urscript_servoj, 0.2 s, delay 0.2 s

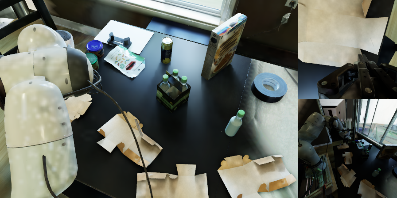R joints 24 53 8 -92 14 151 19, 604 387 48, 2 25 -97, 2 97 26, 2. Camera 0 -175 955, 56 14 -81, 24 -97 0
servoj([0.4157, 0.9203, 0.1314, -1.6022, 0.2363, 2.6392, 0.3342])
rq_move(248)

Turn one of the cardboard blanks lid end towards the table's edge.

servoj([0.4252, 0.9442, 0.1203, -1.5758, 0.1976, 2.5962, 0.3287])
rq_move(255)
